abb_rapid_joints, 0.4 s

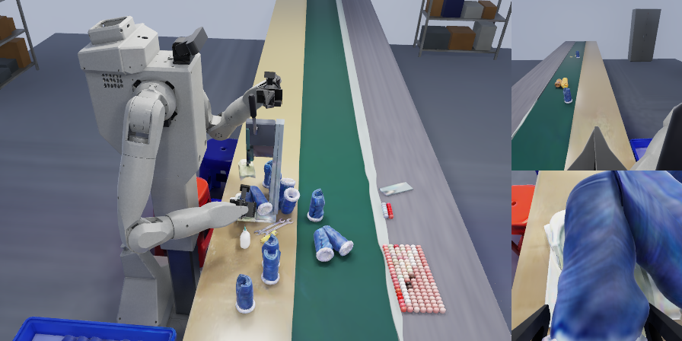R joints 8 -29 38 104 8 -20 51, 294 50 79, -3 79 -61, 99 -4 -10, 73. L joints 15 23 -7 -129 36 46 64, 396 23 613, -5 -100 0, -100 5 0, 0. Camera 513 -1538 1381, -8 82 -56, 99 10 0
T_ROB_R: MoveAbsJ [8.0,-28.6,38.4,104.3,8.3,-19.6,50.8], vmax, fine, tool0;
T_ROB_R: g_MoveTo 73.4;
T_ROB_L: MoveAbsJ [14.5,23.5,-6.8,-129.1,35.8,45.8,64.4], vmax, fine, tool0;
T_ROB_L: g_MoveTo 0.0;

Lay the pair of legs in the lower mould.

T_ROB_R: MoveAbsJ [7.6,-27.4,38.7,102.9,7.9,-18.2,50.7], vmax, fine, tool0;
T_ROB_R: g_MoveTo 32.9;
